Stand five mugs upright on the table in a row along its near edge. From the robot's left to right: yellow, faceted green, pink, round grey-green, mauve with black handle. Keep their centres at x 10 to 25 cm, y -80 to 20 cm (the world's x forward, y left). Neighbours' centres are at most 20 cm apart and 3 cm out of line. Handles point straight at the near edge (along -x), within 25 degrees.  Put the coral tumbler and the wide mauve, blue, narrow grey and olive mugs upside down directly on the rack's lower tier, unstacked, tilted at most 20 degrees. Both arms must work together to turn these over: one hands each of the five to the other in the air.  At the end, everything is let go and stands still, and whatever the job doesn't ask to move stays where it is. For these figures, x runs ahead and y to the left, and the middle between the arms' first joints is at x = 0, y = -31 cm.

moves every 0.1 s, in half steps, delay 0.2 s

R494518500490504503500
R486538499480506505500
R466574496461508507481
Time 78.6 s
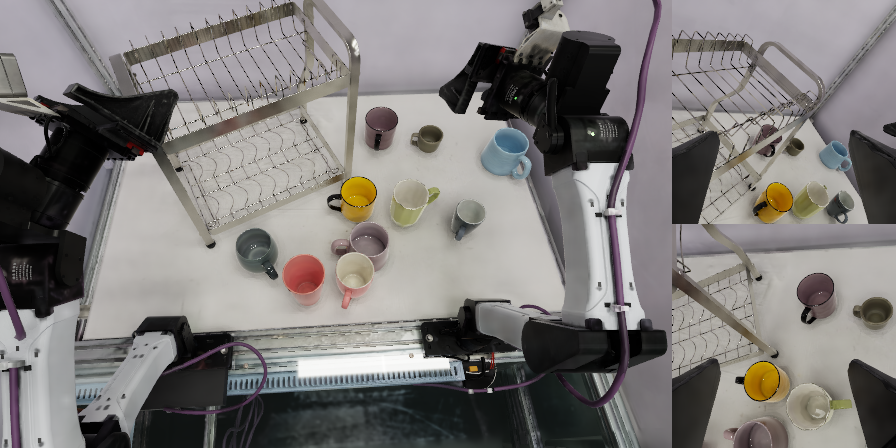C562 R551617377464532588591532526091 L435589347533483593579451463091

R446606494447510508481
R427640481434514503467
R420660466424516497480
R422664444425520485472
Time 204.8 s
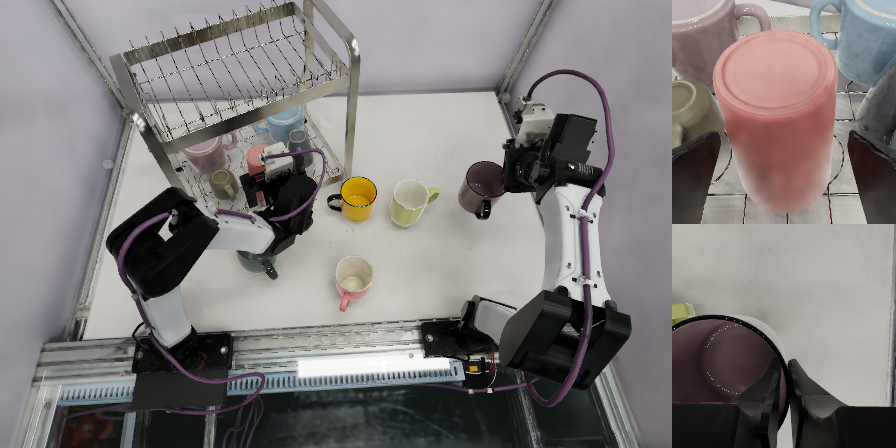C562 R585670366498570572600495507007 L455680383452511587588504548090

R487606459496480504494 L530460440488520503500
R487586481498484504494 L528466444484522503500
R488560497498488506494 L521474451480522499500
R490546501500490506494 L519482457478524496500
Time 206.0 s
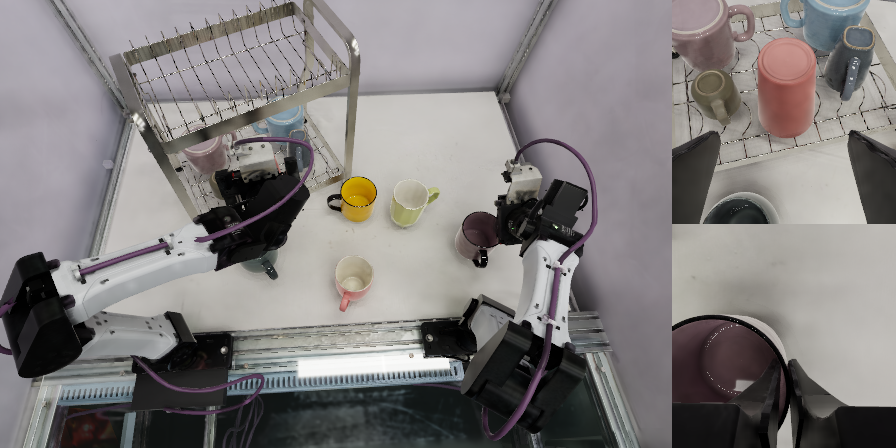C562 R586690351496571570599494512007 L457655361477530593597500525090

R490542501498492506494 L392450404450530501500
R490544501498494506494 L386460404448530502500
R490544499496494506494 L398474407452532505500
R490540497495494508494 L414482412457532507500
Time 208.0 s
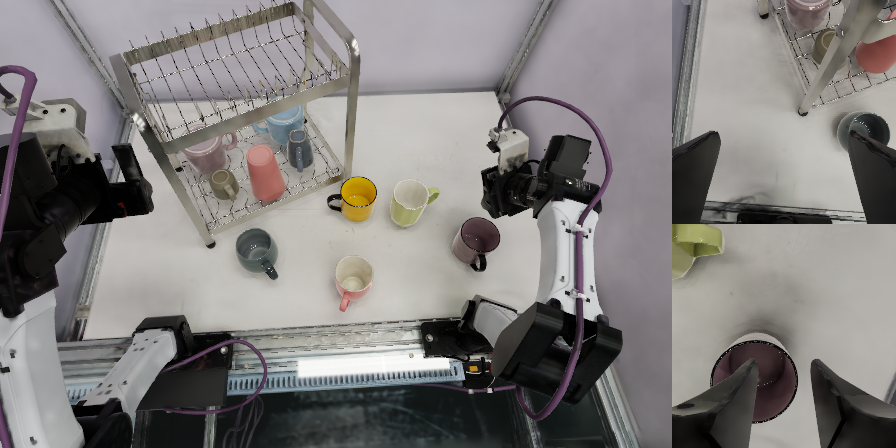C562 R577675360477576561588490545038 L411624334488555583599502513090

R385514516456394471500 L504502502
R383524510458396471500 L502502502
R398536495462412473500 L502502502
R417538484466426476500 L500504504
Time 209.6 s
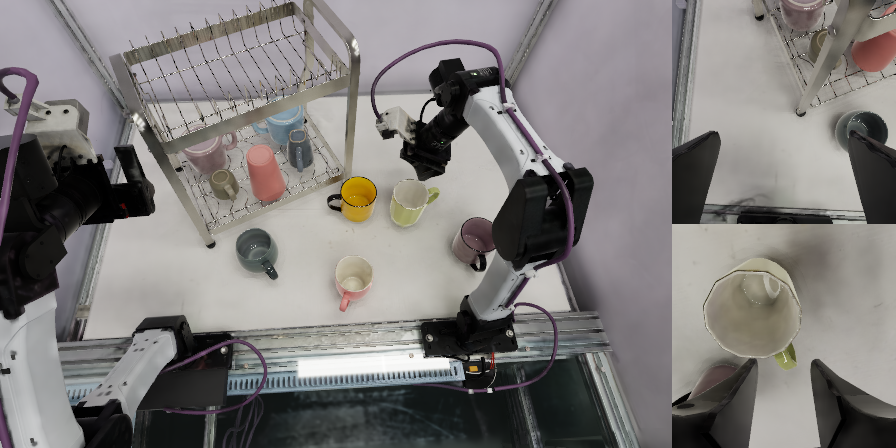C562 R543674375463592507514498599038 L412625335490555583599502511090

hold
hold
hold
hold
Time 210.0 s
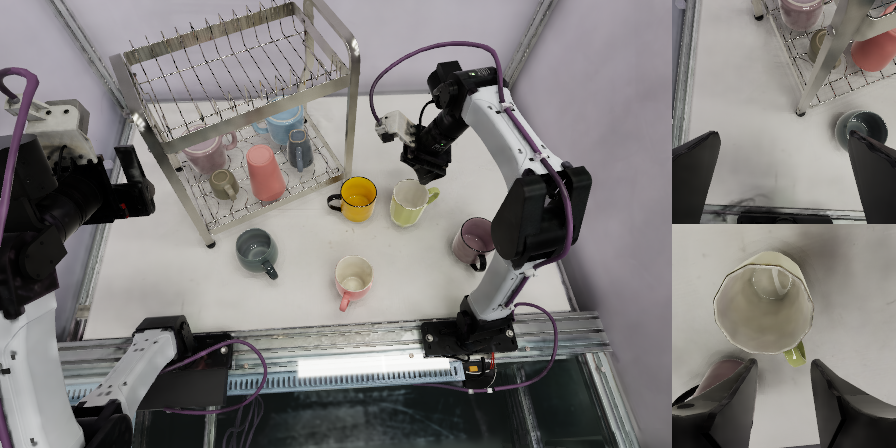C562 R544675373464593504513501599038 L412625335490555583599502510090

R495506514504506502500
R494512526504510502500
R489526537506516502500
R487542547506518502500
R485554545506518502500
R486568535504516502500
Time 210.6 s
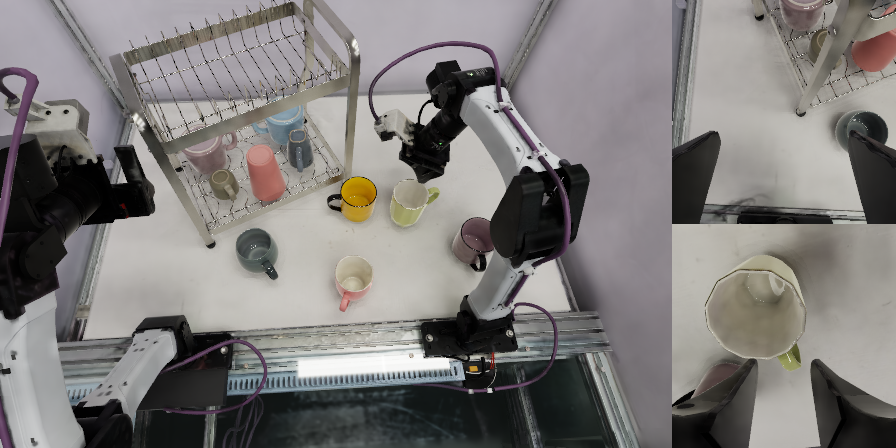C562 R543676375464593506515500599038 L412625334490555583599502511090

R491576521502510502500
R495576514502506502500
R497566510
R498560506502504502500
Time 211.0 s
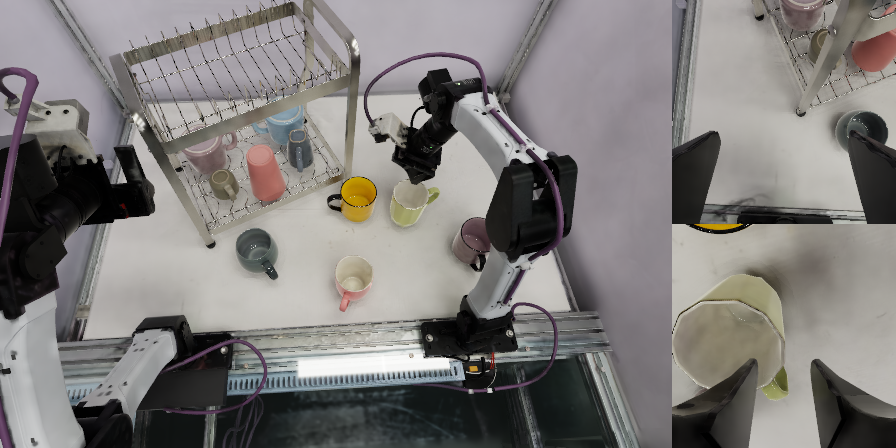C562 R541685379464593508520499598038 L412625334490555583599502511090

R500546504500504502500
R500536500
R500526498498504500500
R500520494
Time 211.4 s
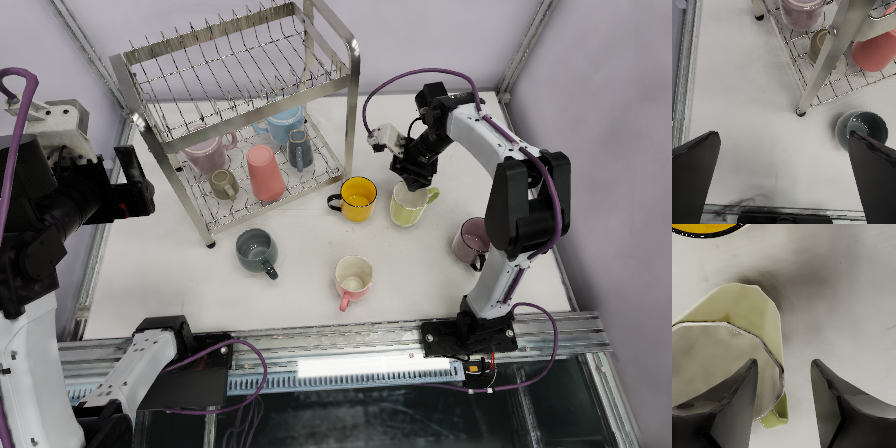C562 R541692379464593508520499598038 L412625334490555583599502511090

R500516494498504500462
R500516494498504500462
R502516494498506500476
R502516496
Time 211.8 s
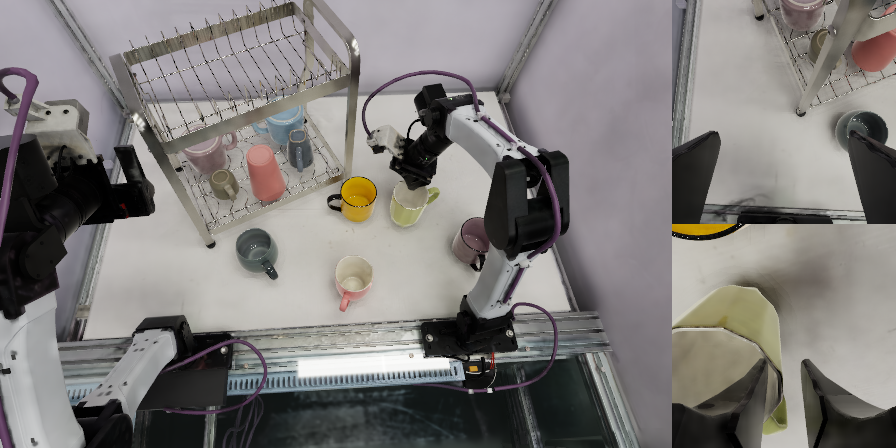C562 R541693379464593508520499598015 L412625334490555583599502511090

R502516496498504500496
R502516496498504500496
R503514492
R503514490496504500496
R505504488494502500496
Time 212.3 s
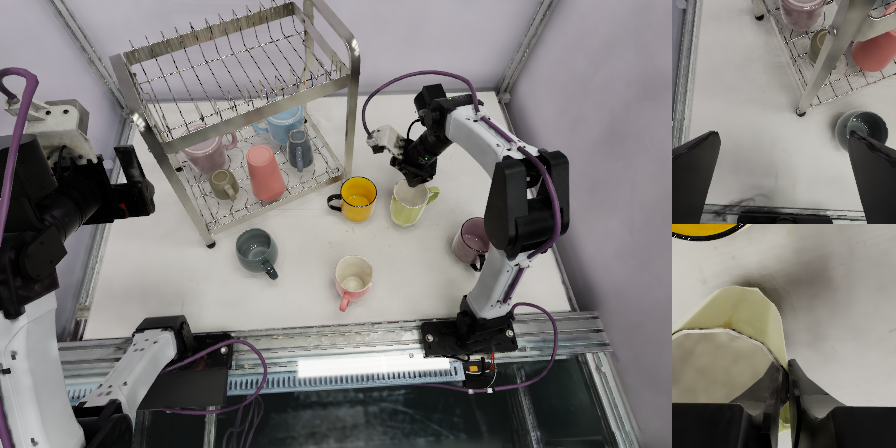C562 R541693379464593508520499598006 L412625334490555583599502511090

R505494484492502499496
R505472484492502499496
R505452482492502499495
R503436488494502500495
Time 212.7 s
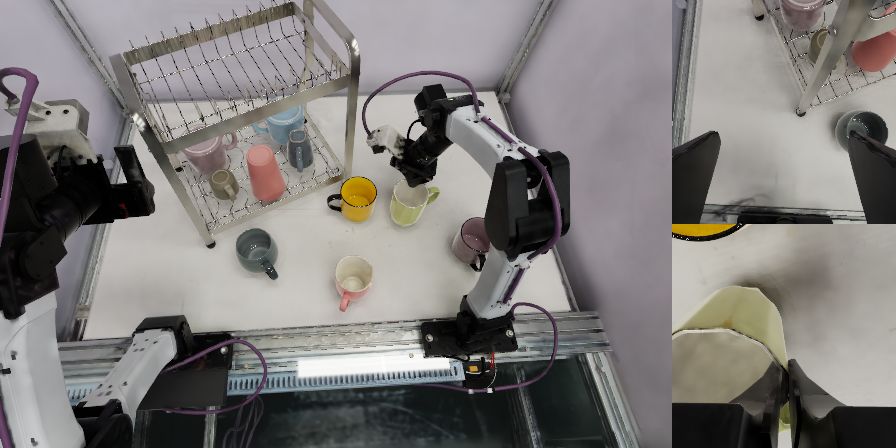C562 R541693379464593508521499598006 L412625334490555583599502511090

R500424498
R498436504504502502495
R498452504504502504496
R500472498
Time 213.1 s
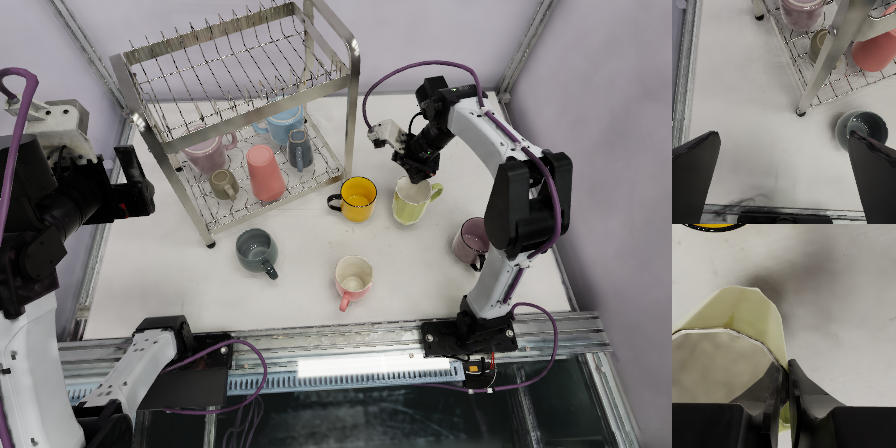C562 R542686379465594507521501598006 L412625334490555583599502511090

R498474498
R498474500
R498474502
R498472502
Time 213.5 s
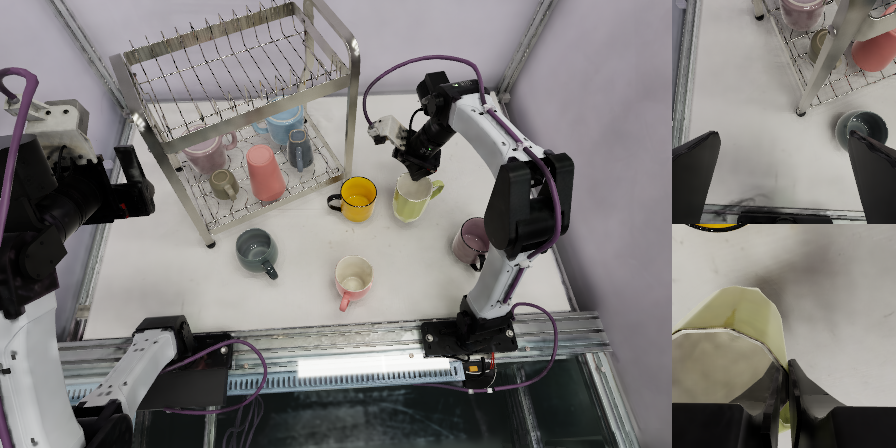C562 R542685379465594507521501598006 L412625334490555583599502511090

R498472502
R498476502
R498482500
R498488496
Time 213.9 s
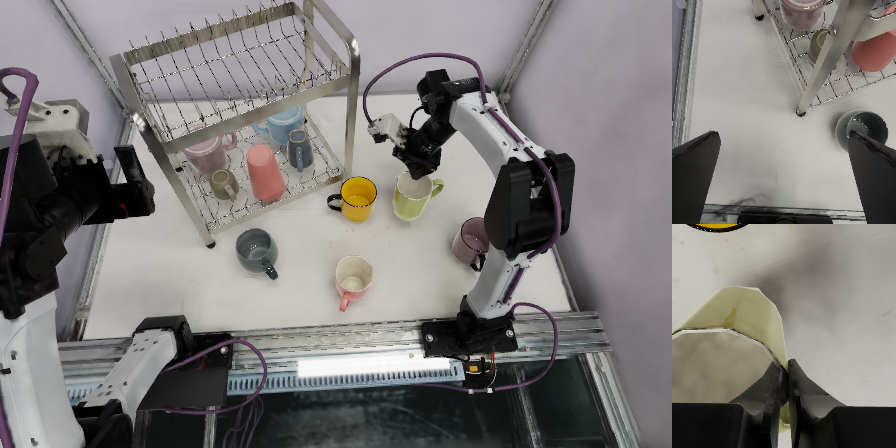C562 R542684379465593507521500598006 L412625334490555583599502511090

R496490496
R496490498
R496490500
R496490502
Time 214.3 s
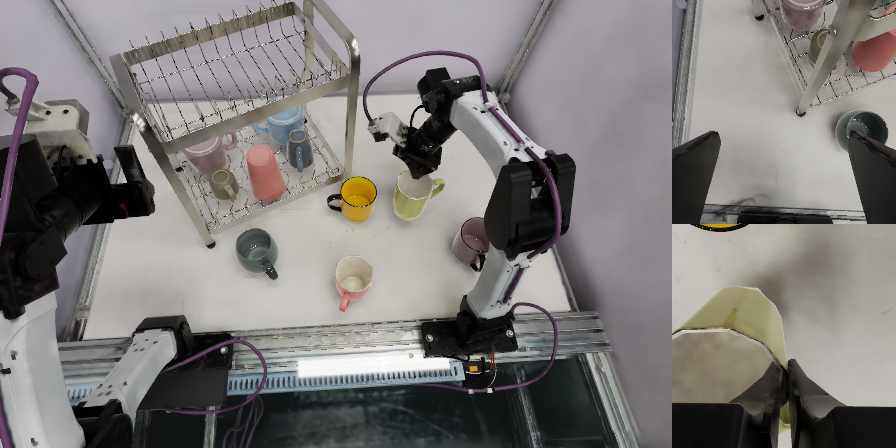C562 R542683379465594506521501598006 L412625334490555583599502511090

R496492502
R498492502
R498494502
R500496502
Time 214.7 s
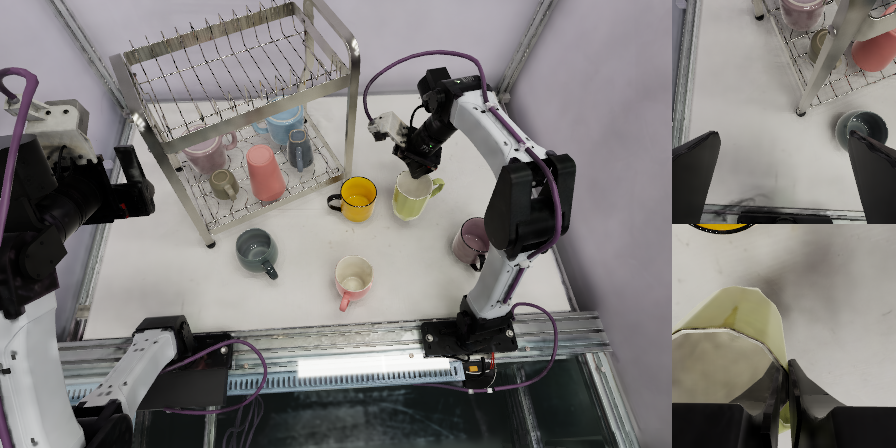C562 R541683379464593507521501598006 L412625334490555583599502511090

hold
hold
hold
R501494484494512494495
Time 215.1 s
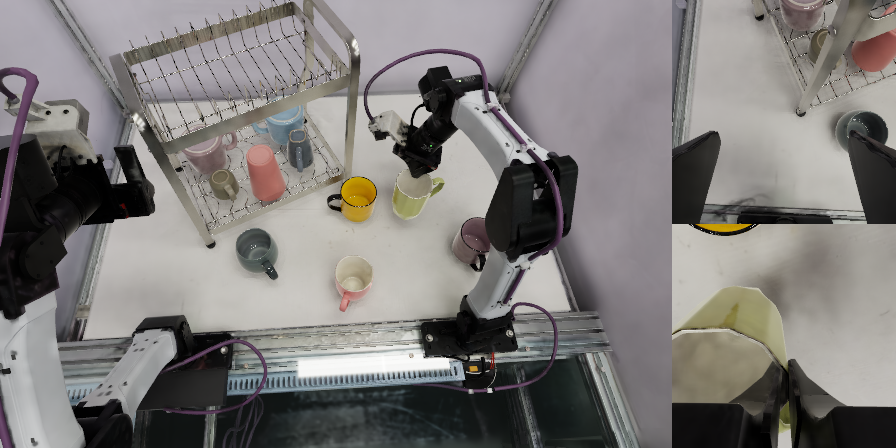C562 R541682378464593507521501598006 L412625334490555583599502511090

R502486466487526489496
R494464437481548483496
R486446417478566474496
R467430399480582471496
R457424393482594471496
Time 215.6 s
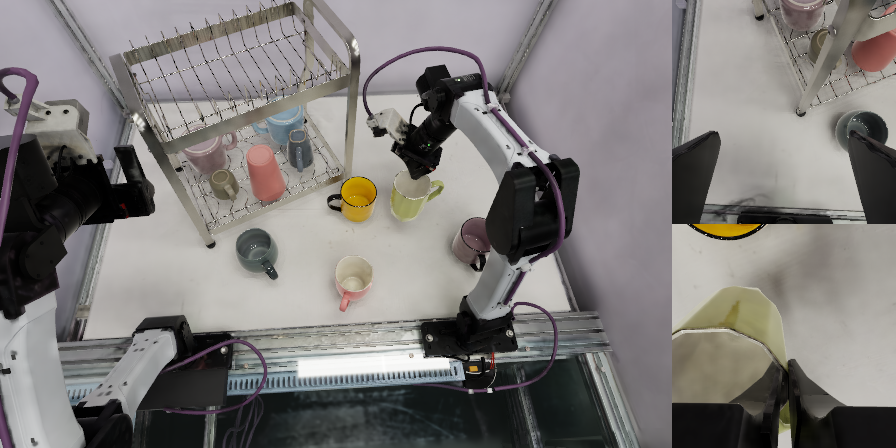C562 R539679375467594508533504594006 L412625334490555583599502511090

R445434400488602473496
R440444412494608476496
R427464425499610480496
R418478436505612484496
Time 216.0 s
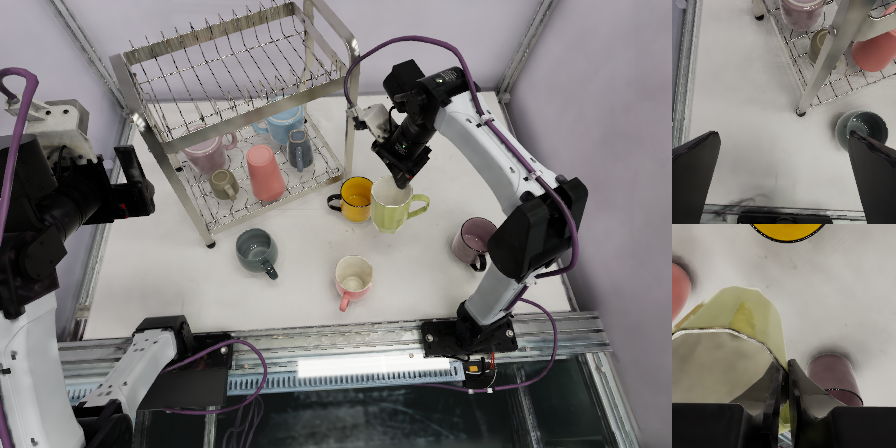C562 R527665360478597512564505576006 L412625334490555583599502511090

R405500449509614493496
R392516461512614497496
R386552474514616497496
R381580482516618497496
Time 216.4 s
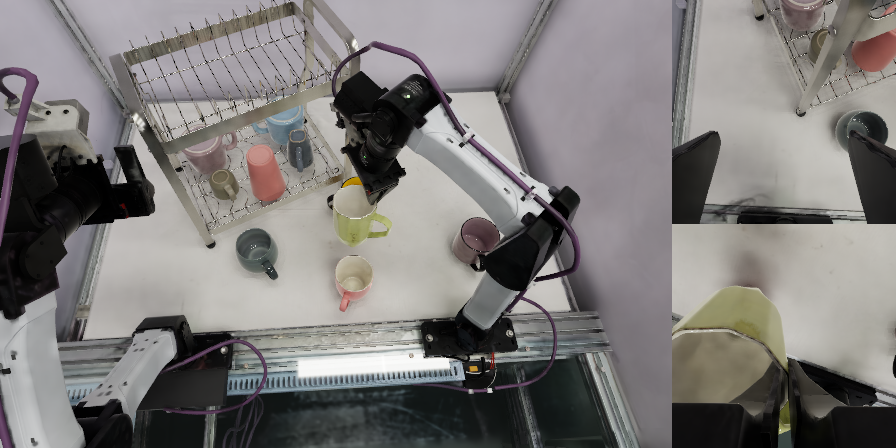C562 R511658346486597520591504541006 L412625334490555583599502511090

R397610487518614495496
R408626496524608494496
R435632506525588492496
R461636513525570488496
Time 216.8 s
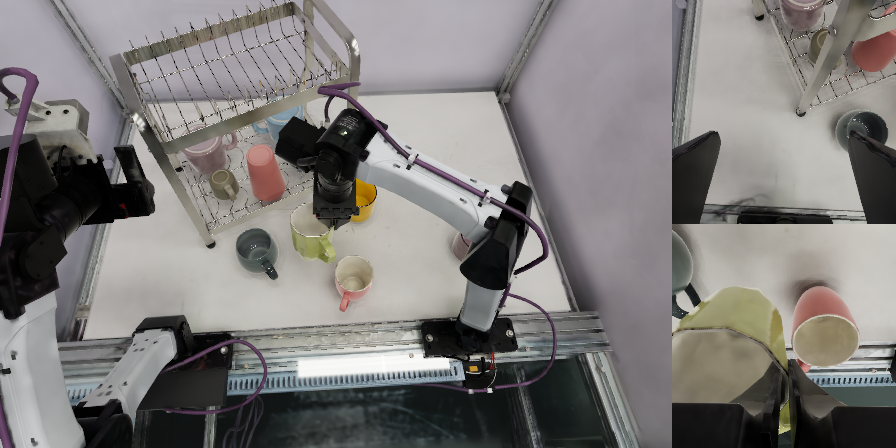C562 R492666337498597525600503495006 L412625334490555583599502511090

R485614519521546487496
R498588522517526487496
R506560524517514487496
R510548525515506487496
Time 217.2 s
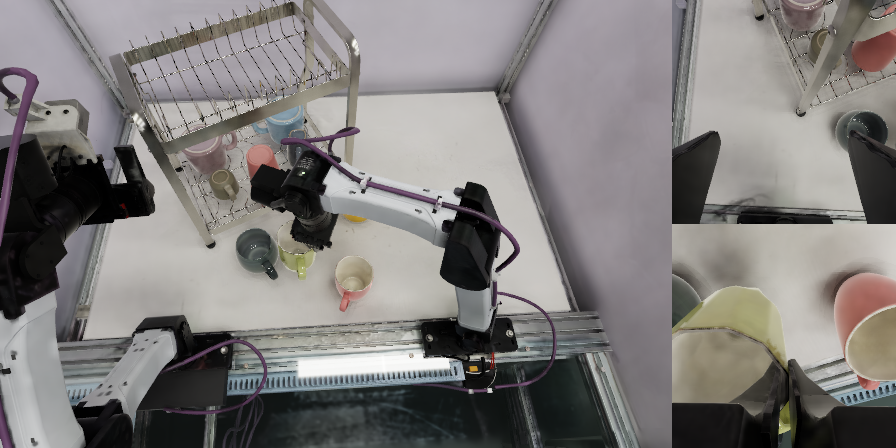C562 R486682334509596527594501465006 L412625334490555583599502511090

R514542523515502485496
R517540521513500483496
R517536521513500483496
R515534521513500483496
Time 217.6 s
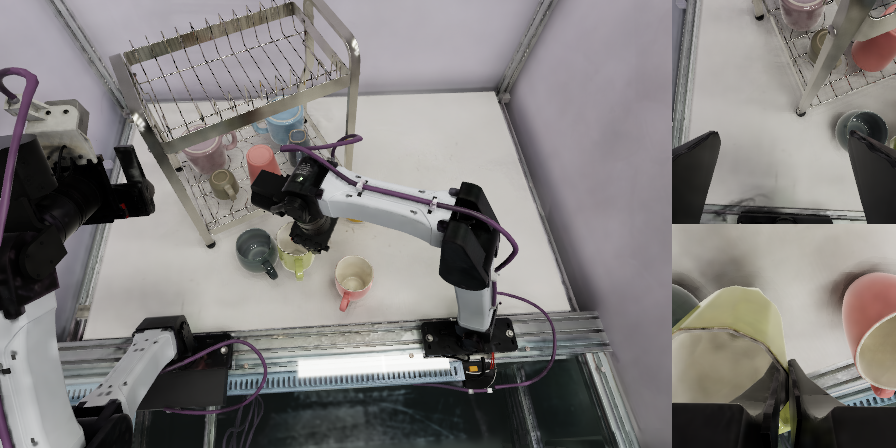C562 R485684334509596527592502461006 L412625334490555583599502511090

R512536523513500485496
R510538525515500485496
R508542523513500487496
R507544521513500489496
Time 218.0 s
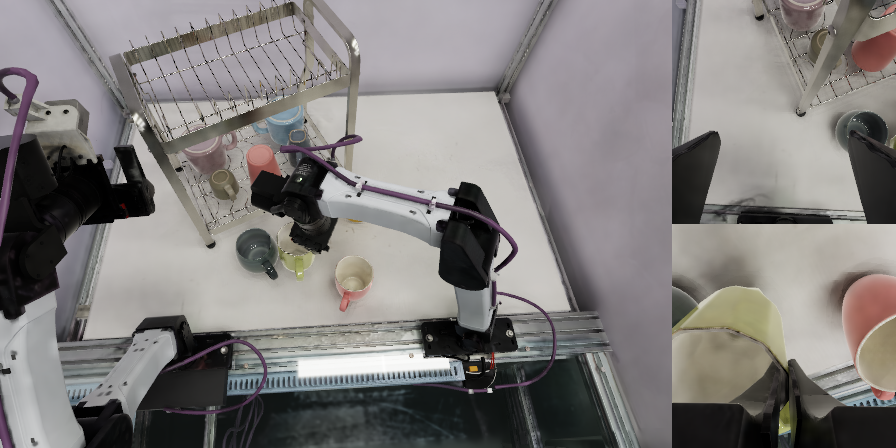C562 R485685334510596527592501461006 L412625334490555583599502511090

R509548519513500489496
R509550519511500489496
R511546517511500487496
R513540517511500487496
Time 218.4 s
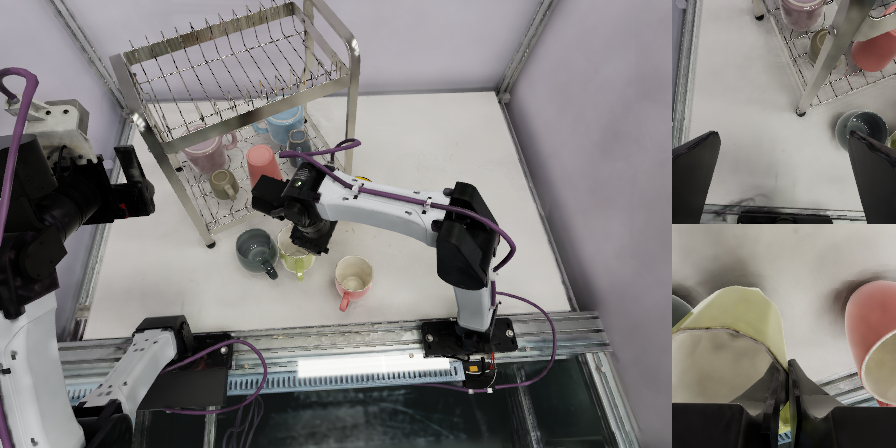C562 R485688335511595528592501461006 L412625334490555583599502511090

R515534515511500487534
R519530515509498485534
R523518512509498483528
R529512510507498480500
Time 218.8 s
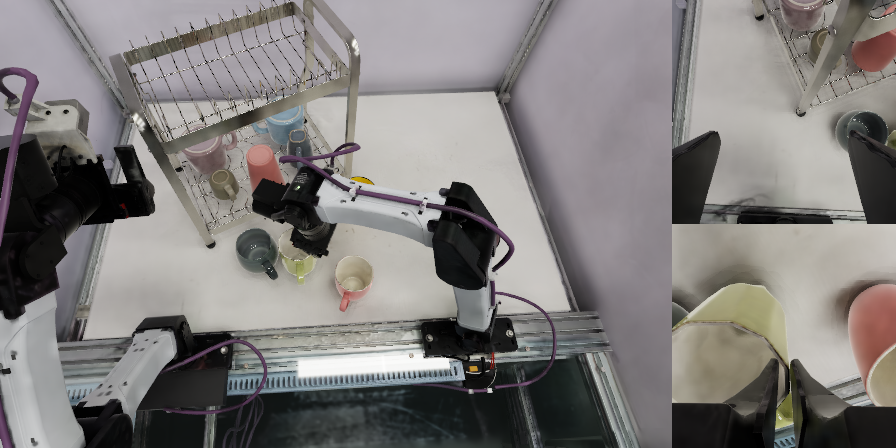C562 R485690335510595528592502461023 L412625334490555583599502511090

R532492508507498478500
R532472508507496478500
R514448503509490491500
R500438498508482501500
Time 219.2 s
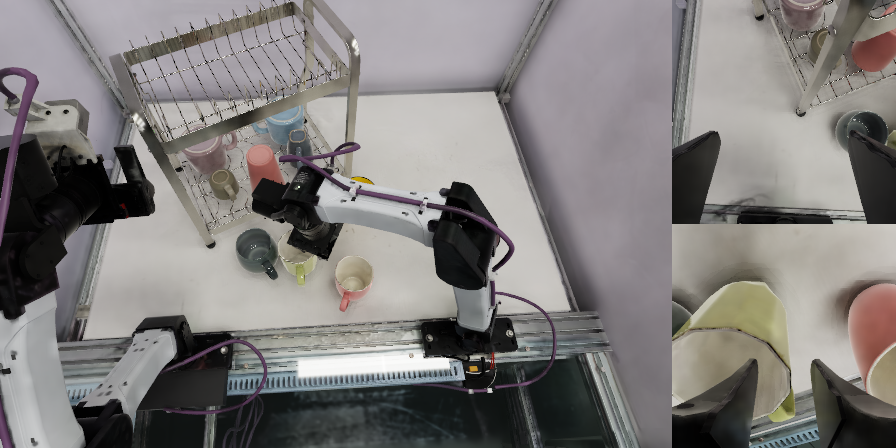C562 R485689335511595528592502460038 L412625334490555583599502511090

R480440473507462513500
R459438451506446526500
R430454435502424532500
R406480431498408532500
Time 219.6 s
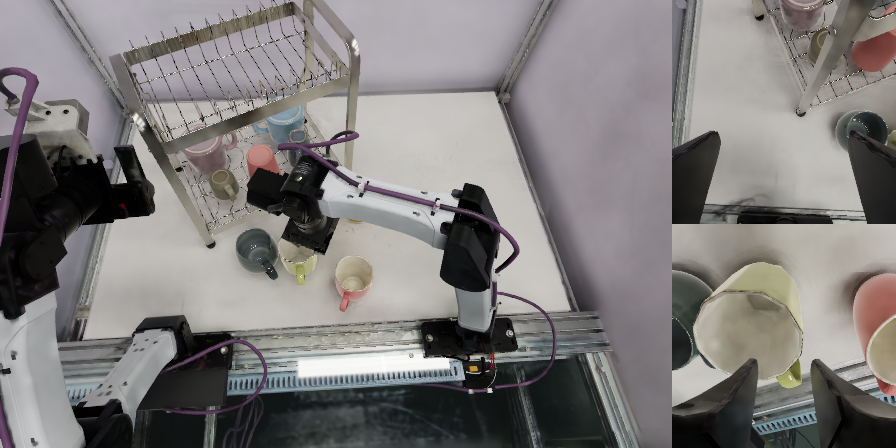C562 R482680333503595530594508468038 L412625334490555583599502511090

R386522466499400518500
R370552501504394506500
R366558551514402505500
R372556581522408505500
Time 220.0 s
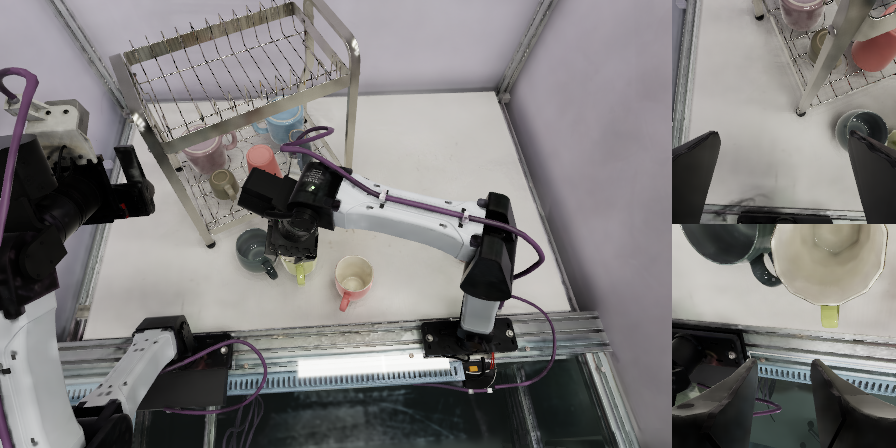C562 R469672323474594523597525506038 L412625334490555583599502511090

R411540592526430506500
R436524590526446508500
R466520560520466503500
R483522537514480499500
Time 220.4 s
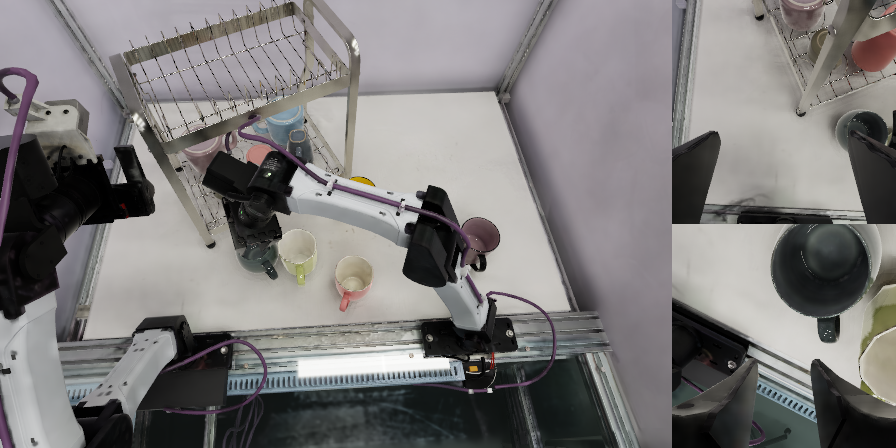C562 R452677331462591515586529543038 L412625334490555583599502511090

R490530523510490495500
R493532520508494495500
R493532520506496494500
R493532520506496494500
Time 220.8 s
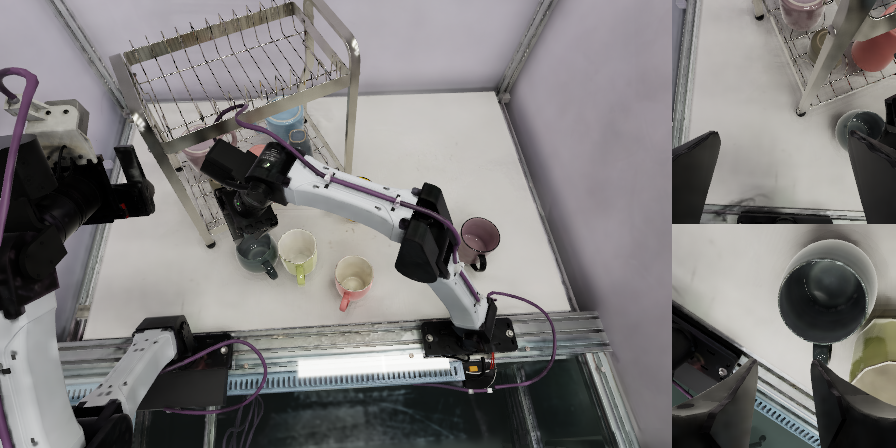C562 R450676335458589516580529552038 L412625334490555583599502511090

R493532520506498494500
R493528518504498496500
R495518516
R499504514
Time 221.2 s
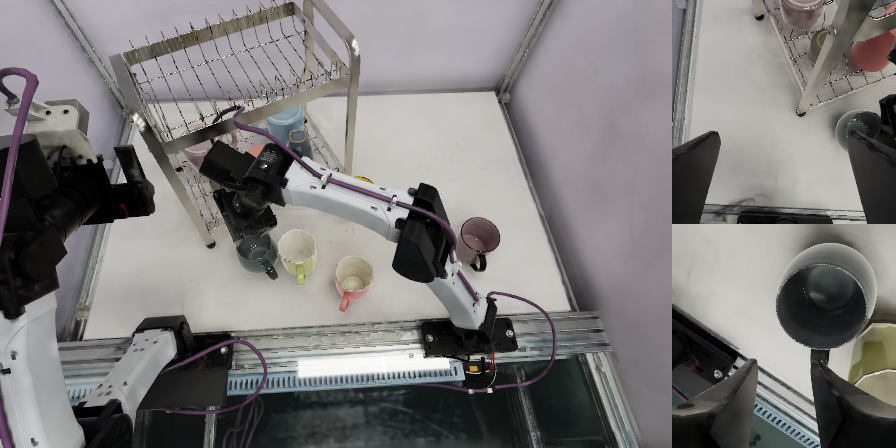C562 R449678335459590515580527554038 L412625334490555583599502511090

R499496510
R500496506
hold
hold
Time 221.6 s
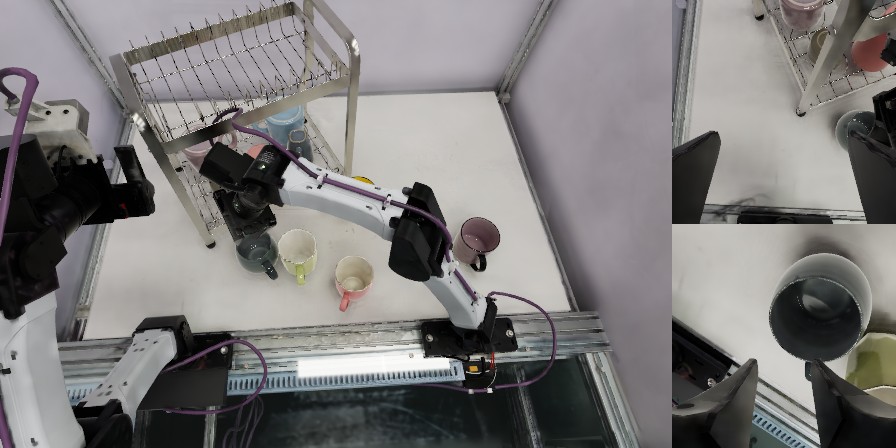C562 R448680337459590516579526555038 L412625334490555583599502511090

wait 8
R492498499504498502500
R484500503510494507500
R470506500515490513500
R458512497519484517500
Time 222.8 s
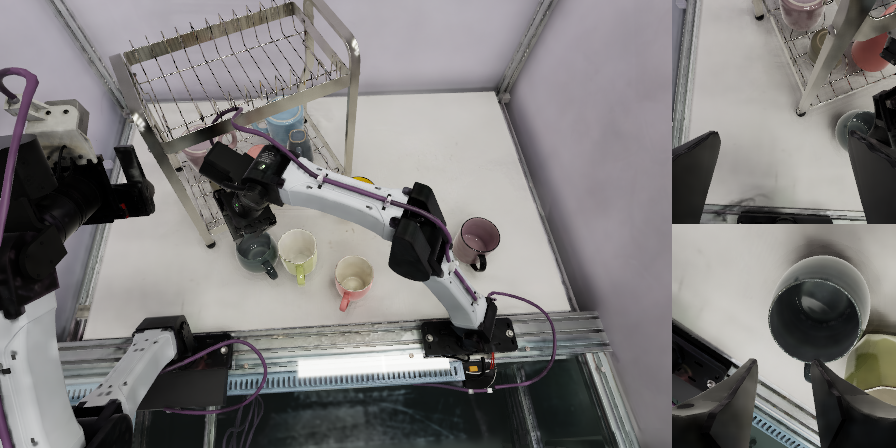C562 R448680338459590517580526555038 L412625334490555583599502511090

R459524485521480517500
R456516475525476520500
R460514471523478522500
R466508476521480521500
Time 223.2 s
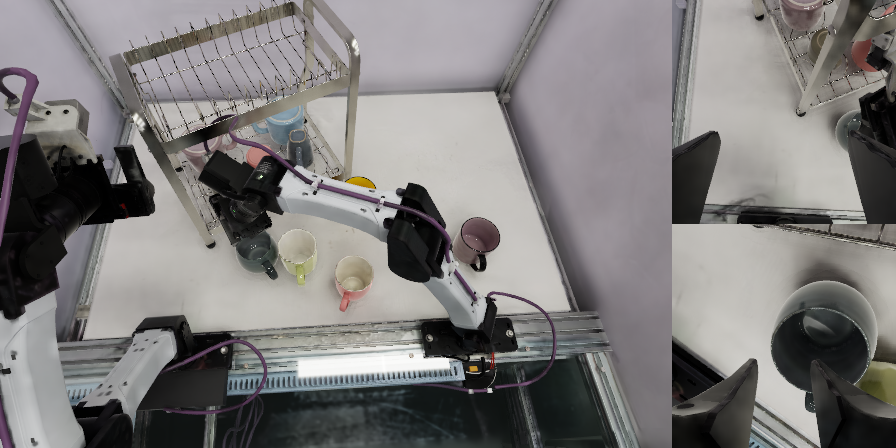C562 R444686338455587520576525560038 L412625334490555583599502511090

R475512484515488519500
R480520493509492517500
R488526493507496513500
R493530491505496510500
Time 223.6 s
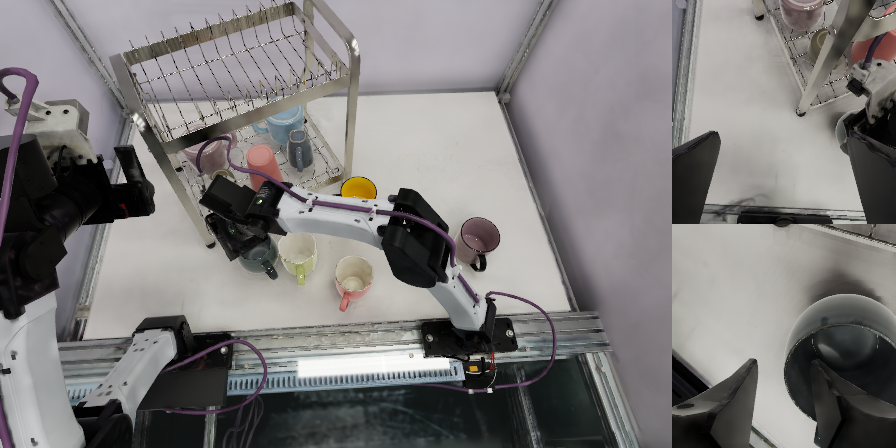C562 R441693335449583522569525568038 L412625334490555583599502511090

R497526492504496506500
R497520490504496506500
R499510490502496504500
R505512488
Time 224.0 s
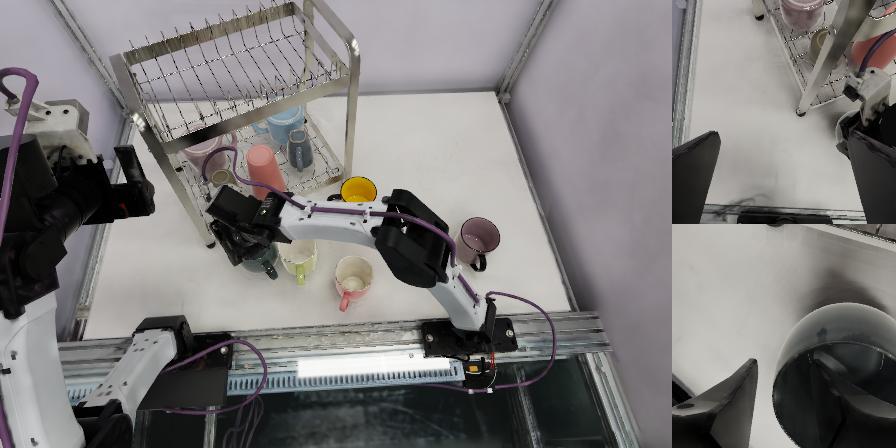C562 R441699335447582523569526568038 L412625334490555583599502511090

R507508486
R507508486
R507504486500496498462
R505500486500496500462
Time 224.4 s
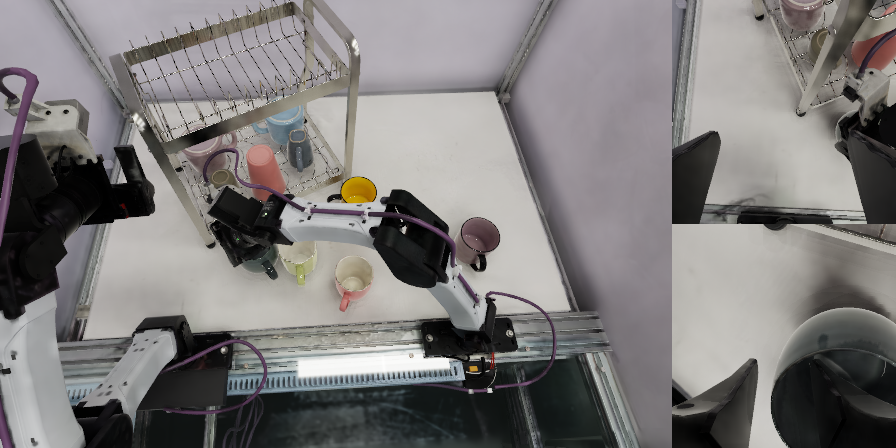C562 R440701335446581523568526568038 L412625334490555583599502511090

R505500488500496498476
R507502490500496498494
R507502490500498498494
R507502490500498498494
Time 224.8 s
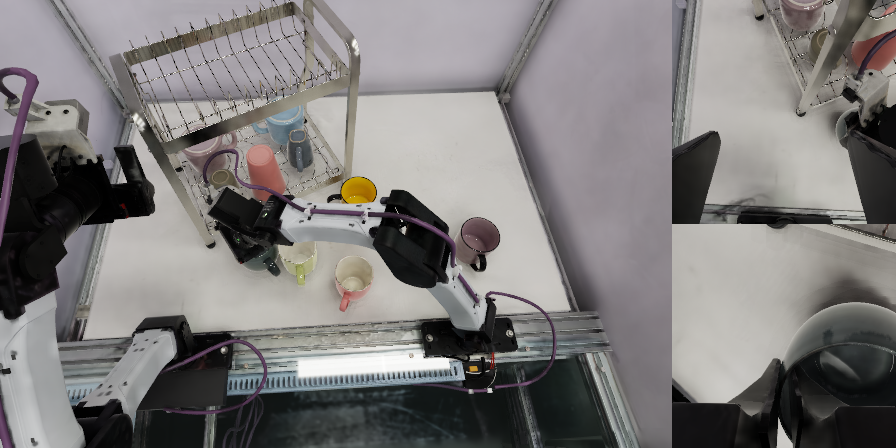C562 R440701335446581523568526569007 L412625334490555583599502511090

R509502489
R511502489
R513494489498498494494
R515484489498498494494
R515464489497498492494
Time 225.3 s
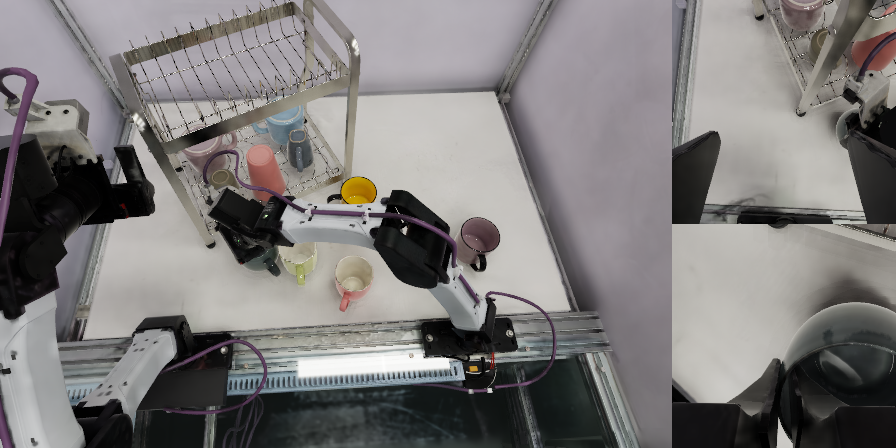C562 R440701334446581523568526569007 L412625334490555583599502511090

R515442489497498492494
R509426493498498496494
R494410500502500506494
R486416503503500512494
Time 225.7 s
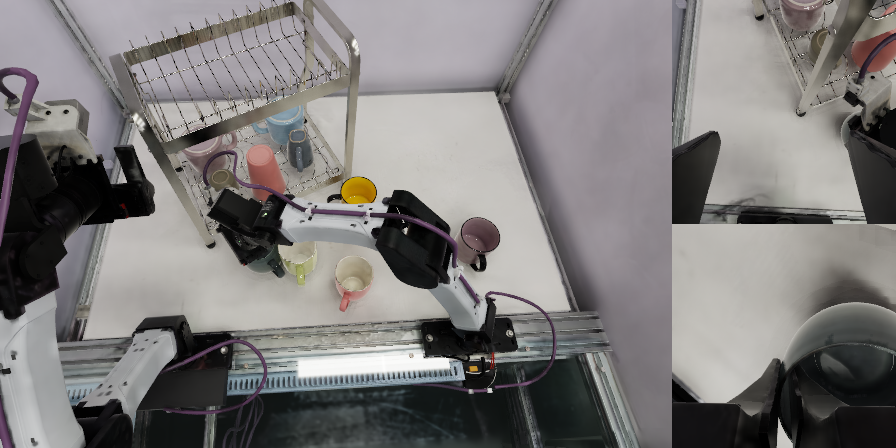C562 R443700333450584521569523569007 L412625334490555583599502511090

R482422505505500514494
R482428505505500514494
R482430505505500514494
R482432505505500514494
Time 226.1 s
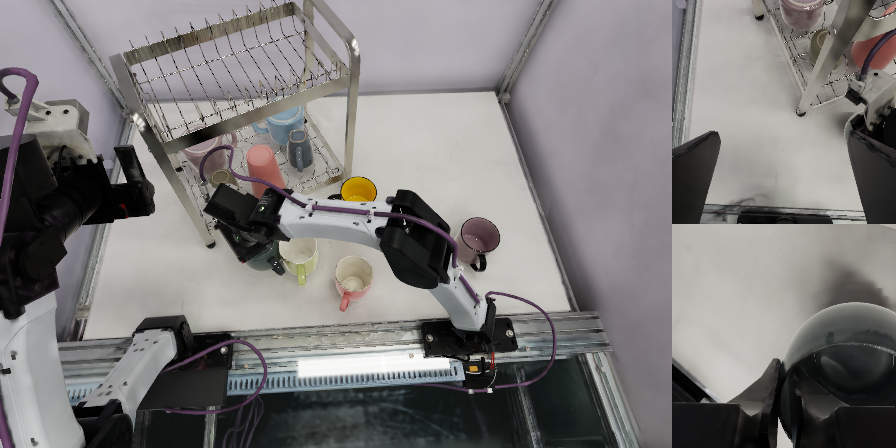C562 R443697333452585521569522569007 L412625334490555583599502511090

R482436505505500514494
R482436505505500514494
R482440505505500514494
R486454503503500512494
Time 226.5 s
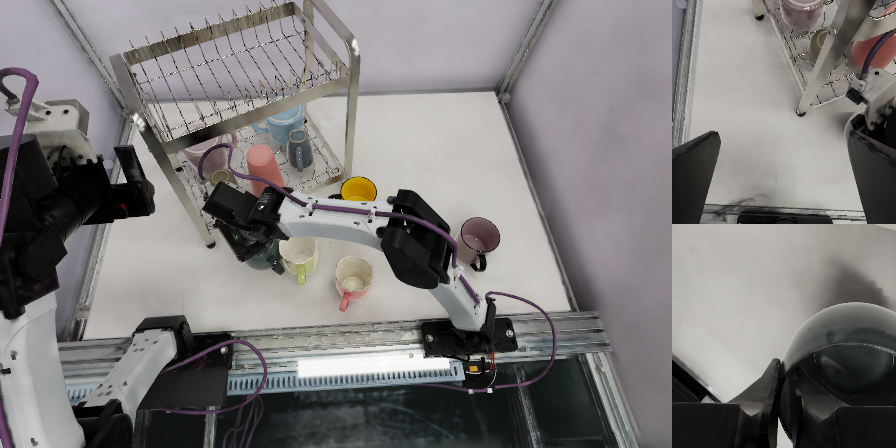C562 R443695333451585521569523569007 L412625334490555583599502511090

R492474501501500508494
hold
R498514500
R498516500
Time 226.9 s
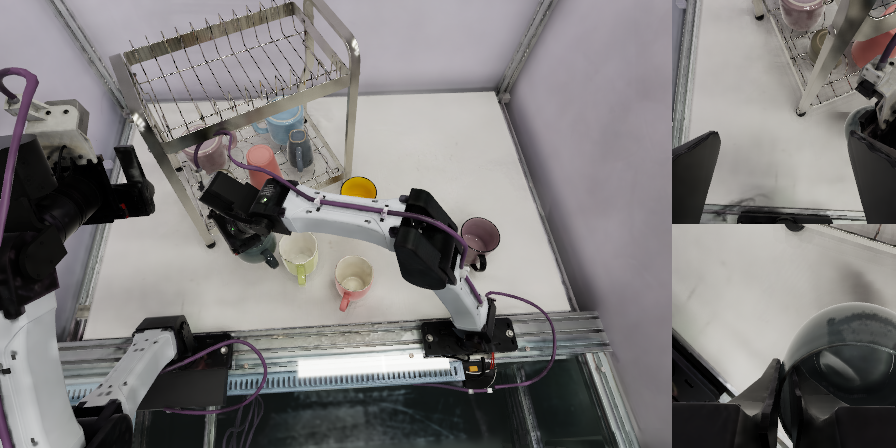C562 R441686333446581523567526570007 L412625334490555583599502511090

R498516500
R498516500
R498516500
R498516500
R498516500
R500516500
R502516500
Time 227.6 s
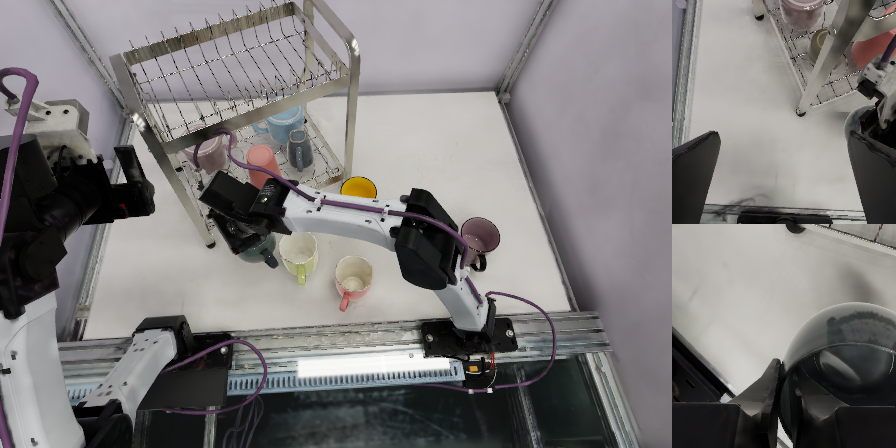C562 R441686334445580523567526570007 L412625334490555583599502511090

R502516500
R504518498
R504516498
R504514498
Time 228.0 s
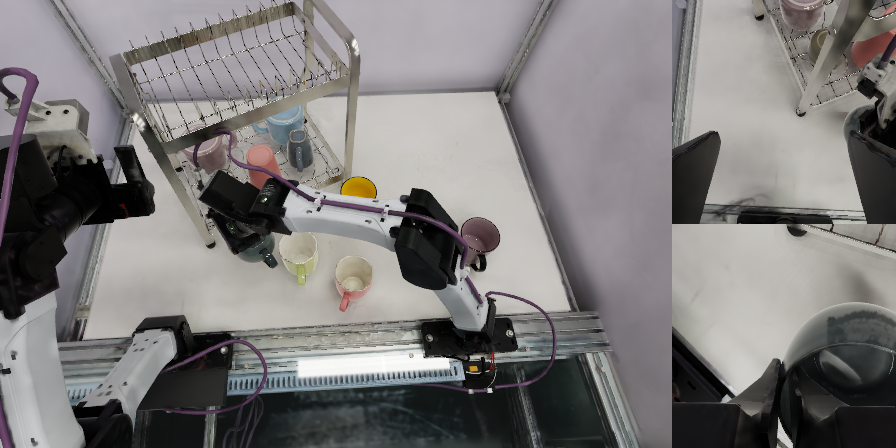C562 R441686334445580523567526570007 L412625334490555583599502511090

R502510500
hold
hold
hold
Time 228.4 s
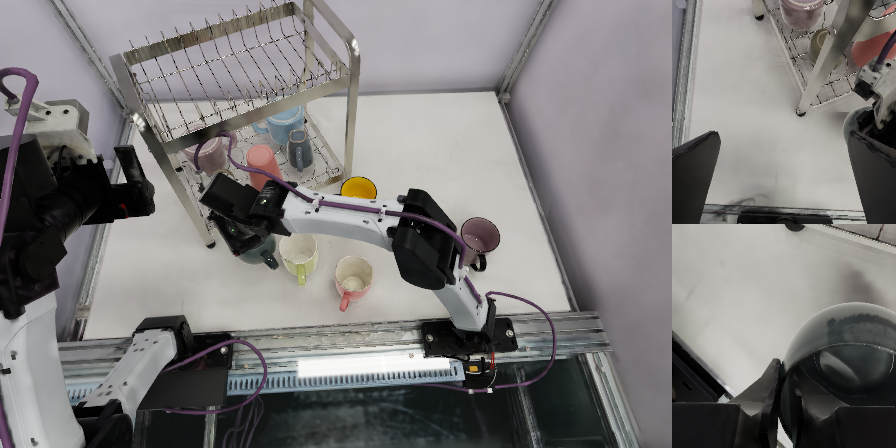C562 R441688333446581522567526570007 L412625334490555583599502511090

hold
R494484498502498506494
R486468493505496512494
R483430487508492527494
R481390481513488539494
R504334478521486552494
R519278479528486566494
